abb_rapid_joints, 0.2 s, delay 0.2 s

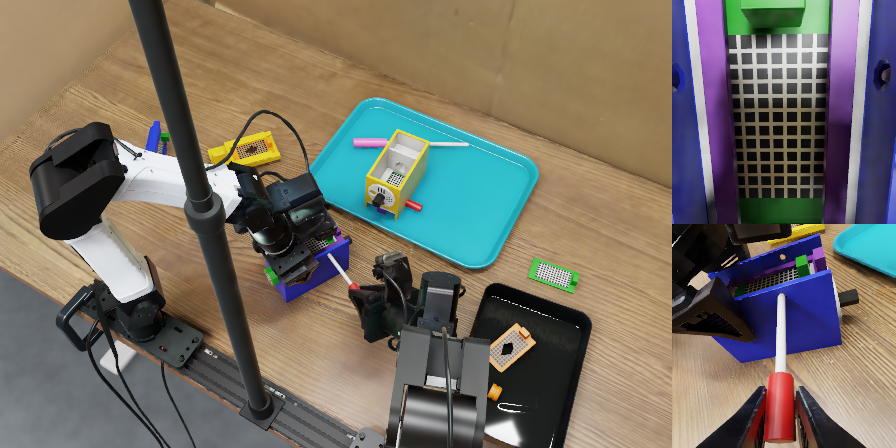R joints 20 79 11 27 -46 -8, 210 -42 86, 26 86 -43, 84 -43 -34, 15. L joints -37 83 42 -35 -4 -11, 219 93 60, 22 -10 -97, -45 -89 -1, 71. Camera -259 -285 1067, 48 29 -83, 51 -86 -1
T_ROB_R: MoveAbsJ [20.2,78.6,11.2,27.4,-46.2,-7.8], vmax, fine, tool0;
T_ROB_R: g_MoveTo 14.7;
T_ROB_L: MoveAbsJ [-37.4,82.8,41.7,-35.4,-4.0,-11.4], vmax, fine, tool0;
T_ROB_L: g_MoveTo 70.5;

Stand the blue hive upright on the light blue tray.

T_ROB_R: MoveAbsJ [22.7,81.2,12.5,30.1,-44.0,-5.1], vmax, fine, tool0;
T_ROB_R: g_MoveTo 0.0;
T_ROB_L: MoveAbsJ [-37.2,82.8,41.8,-35.5,-4.0,-11.4], vmax, fine, tool0;
T_ROB_L: g_MoveTo 30.0;
